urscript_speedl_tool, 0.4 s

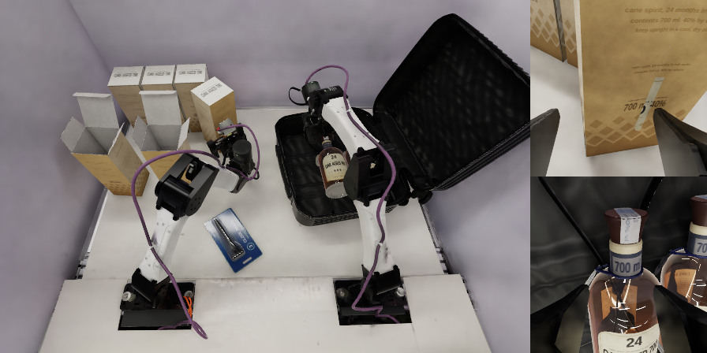R 219 736 609, 27 88 38, 94 -33 10, 59. L -154 759 633, -57 -1 82, 82 -13 56, 83. Camera 852, 1 85 52, 100 -1 0

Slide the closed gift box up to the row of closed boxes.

speedl(in_tool([0.002, 0.002, -0.002, 0.00, 0.00, 0.01]), a=5) # right
rq_move(94) # right
speedl(in_tool([0.008, -0.004, 0.013, 0.00, 0.00, -0.02]), a=5) # left
rq_move(31) # left
